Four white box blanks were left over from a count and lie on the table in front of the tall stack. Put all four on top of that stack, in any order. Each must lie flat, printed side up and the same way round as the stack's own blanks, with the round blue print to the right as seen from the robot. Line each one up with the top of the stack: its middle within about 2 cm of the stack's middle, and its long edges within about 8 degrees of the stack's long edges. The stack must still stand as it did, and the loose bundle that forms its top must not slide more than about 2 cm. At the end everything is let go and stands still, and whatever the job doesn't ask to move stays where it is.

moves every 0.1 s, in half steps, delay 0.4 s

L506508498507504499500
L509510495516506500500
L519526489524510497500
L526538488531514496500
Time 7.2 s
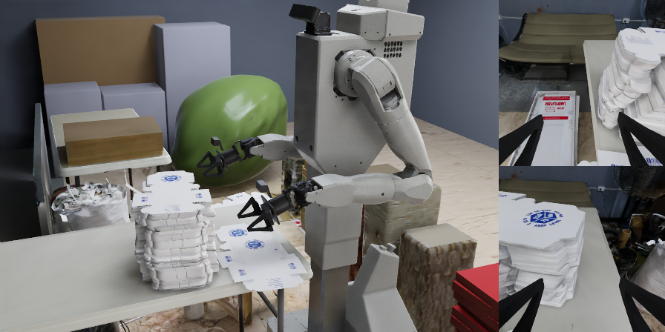C520 R452685754411533468465498594089e604677803 L496685638411534469466499594090e644677698

L529542488534516497495
L529540485534514497495
L526540488534514497495
L526538490534514497500e511498458
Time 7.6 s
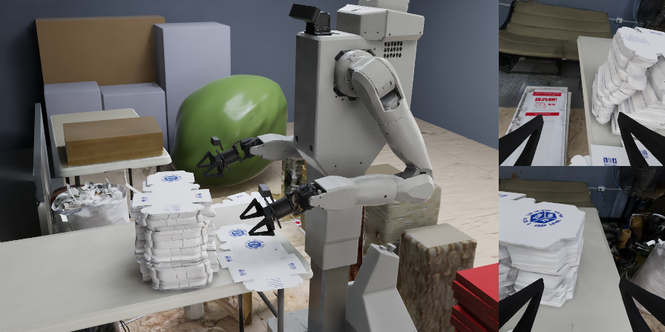C520 R452685754411533468465498594089e604677804 L498688637410537479472485595090e644677696

L525540489534516497500e513496451
L526538488531516496500
L527540485533514495500
L525538492534516497500
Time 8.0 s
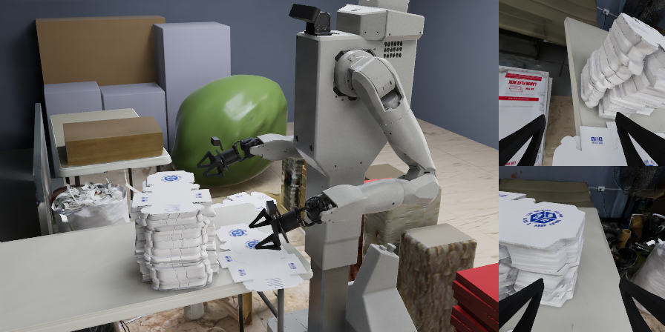C520 R452685754411533468465498594089e604677804 L504697634409542498481462590084e647676691

L522536492536516498495e510492433
L522536486533516498495e512488423
L525538486531516496500
L524540487533516495500
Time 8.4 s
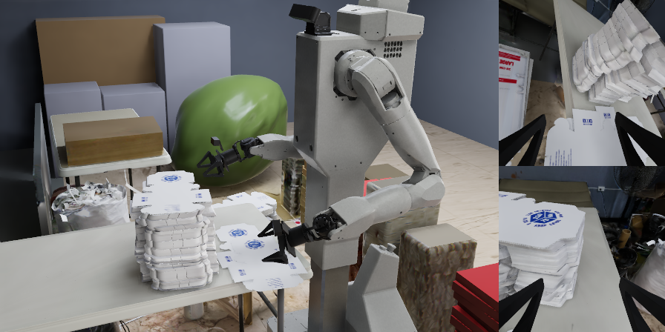C520 R452685754411533468465498594089e604677804 L510706633411542519489441580083e649675682

L520536493534514497500e502484421
L520536493534516497500e504478411
L525536489534518497500
L524540482533516495500
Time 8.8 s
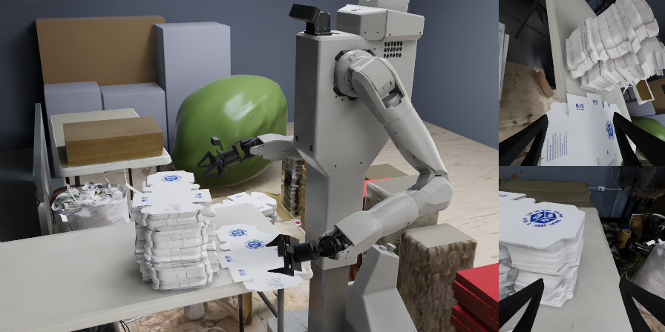C520 R452685754411533468465498594089e604677804 L516713630415537538495423563078e651673669

L518534487531514496500e483476411
L516534497533516498500e479472407
L523538496534518497500e471474409
L524542476533516495500
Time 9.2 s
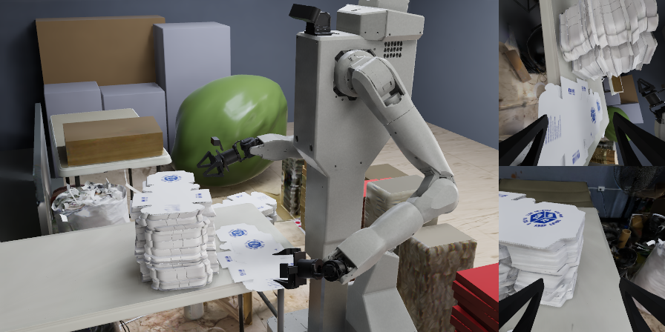C520 R452685754411533468465498594089e604677804 L521721630421526555499409542078e650670655

L513528475527512498500
L502520485523510499500e453490443
L500512494516508500500e466486450
L500508494508506501500
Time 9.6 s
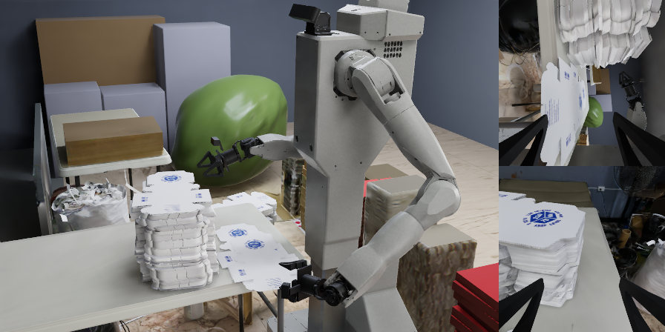C520 R452685754411533468465498594089e604677804 L527730632428511569500401516078e646667641

L493494483
L493496492
L493494501
L494494505
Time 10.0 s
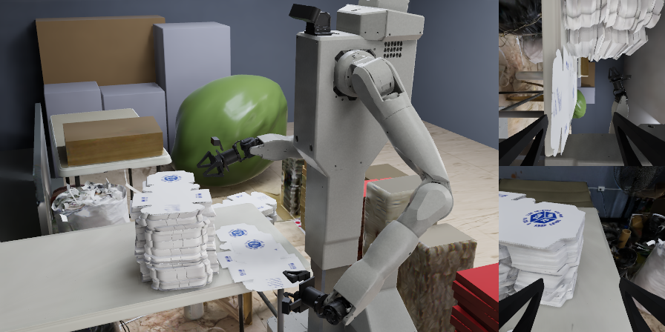C520 R452685754411533468465498594089e604677804 L529735631433501575499400501078e639665631

L494494505
L494496505
L495496504
L497496503
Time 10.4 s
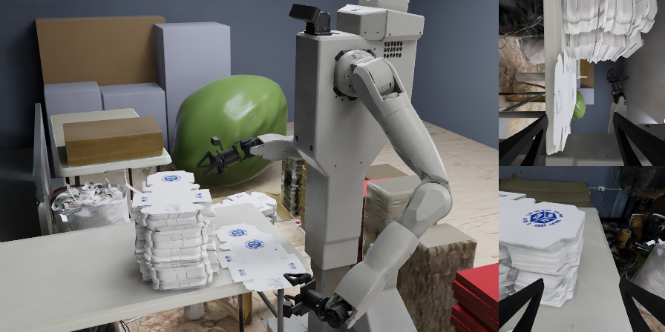C520 R452685754411533468465498594089e604677804 L530735628433501574499400501078e637664630

L498498501
hold
hold
hold
L500512506502500499491
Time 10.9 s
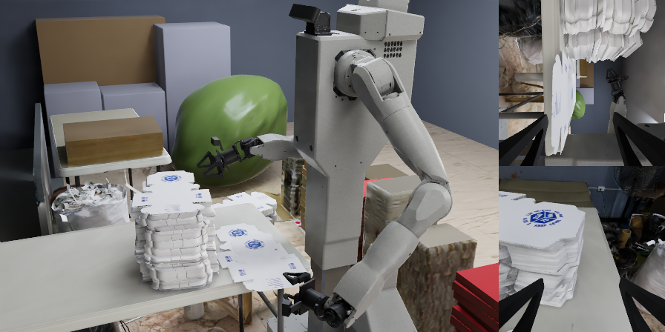C520 R452685754411533468465498594089e604677804 L529734628433501574499400501078e637664630

L498522513500500500491
L496536522500500500484
L495546531502500499490e476510503
L495544534502500499484e476508500
L492534528500500500490
L490520519498498501484
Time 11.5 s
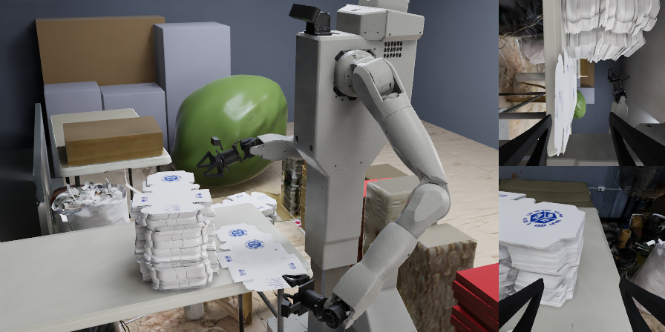C520 R452685754411533468465498594089e604677804 L529736630433501574500400501066e636665630

L488514526500498500490
L492508528500500500488
L494506532501500502494e500498497
L496502525501500502492e501494492
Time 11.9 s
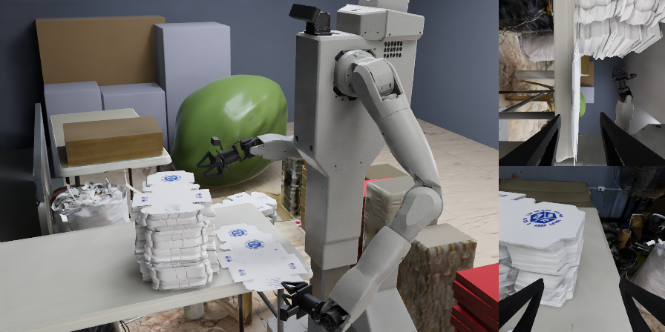C520 R452685754411533468465498594089e604677804 L528744637434500575499400500047e633668632

L500502518499502498495
L497498500
L497496500
L501500502500500500475
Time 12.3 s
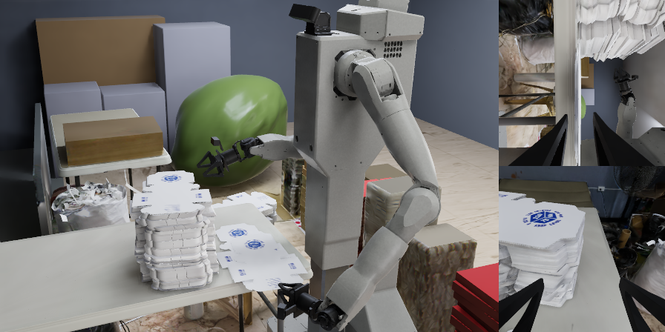C520 R452685754411533468465498594089e604677804 L526746641432500573500400500030e632669634

L501500502500500500475e501494492
L500500500500500500488e499494490
hold
hold
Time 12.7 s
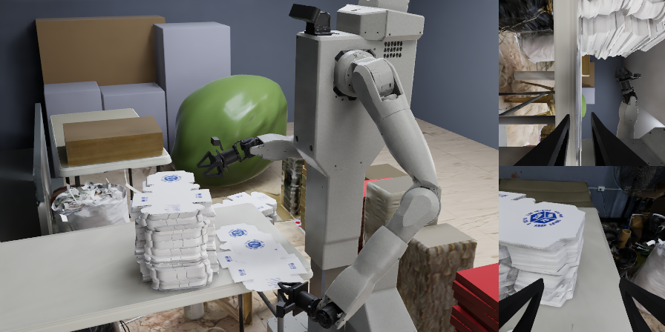C520 R452685754411533468465498594089e604677804 L526747644433500574499400500019e632669633

hold
L501488502
L502474499
L502440499
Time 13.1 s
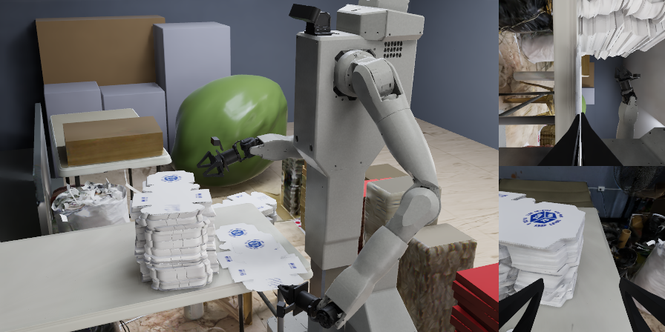C520 R452685754411533468465498594089e604677804 L526747644433500574500400500002e632668632

L508418501
L511424504e548452461
L512444505e533456458
L510476502
